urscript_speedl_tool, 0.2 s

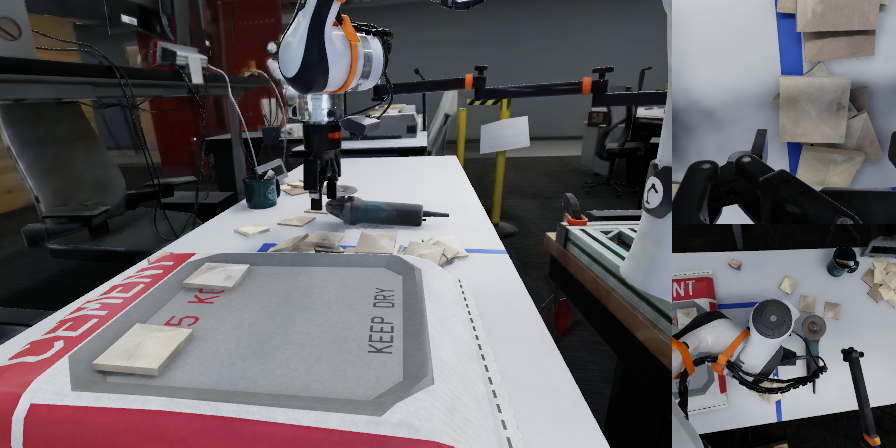R -35 209 769, -3 100 0, -31 -1 -95, 89. Camera 310, -2 31 95, 100 6 0

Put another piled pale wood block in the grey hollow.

speedl(in_tool([0.001, 0.002, 0.003, 0.00, 0.00, 0.00]), a=5)
rq_move(0)
